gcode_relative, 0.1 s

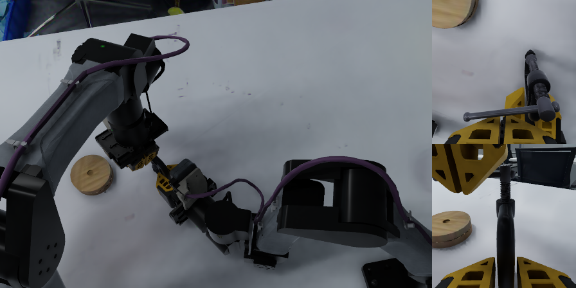R 262 115 56, 84 54 -7, 54 -84 1, 13. L 270 153 118, -13 0 -99, 49 -87 -6, 0. Camera -59 79 806, 44 -8 -90, -19 -98 0

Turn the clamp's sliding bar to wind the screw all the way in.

T1 G91 G1 X0.0 Y0.0 Z0.0 A0.0 B0.0 C0.0 S0.0
T2 G91 G1 X10.9 Y6.1 Z-1.9 A0.1 B0.0 C1.8 S0.0
